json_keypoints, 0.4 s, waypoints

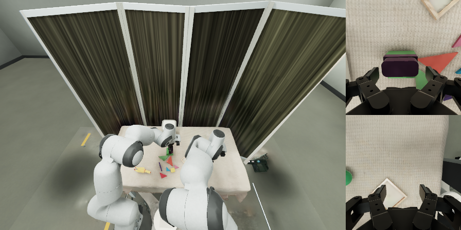R 348 -313 193, 0 1 -100, -100 3 0, 61. L 494 -17 72, 0 0 -100, -100 -3 0, 84. Camera -110 -56 1147, 69 2 -72, 2 -100 0
{"right": {"points": [347.7, -314.2, 313.2, 388.1, -314.1, 193.2, 307.2, -312.1, 193.2]}, "left": {"points": [493.5, -17.4, 192.0, 441.8, -19.1, 71.9, 545.3, -15.6, 72.0]}}

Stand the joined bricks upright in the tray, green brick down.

{"right": {"points": [347.6, -314.3, 313.2, 388.1, -314.2, 193.2, 307.2, -312.1, 193.2]}, "left": {"points": [495.8, -18.2, 152.0, 444.3, -19.9, 31.9, 547.9, -16.5, 32.1]}}
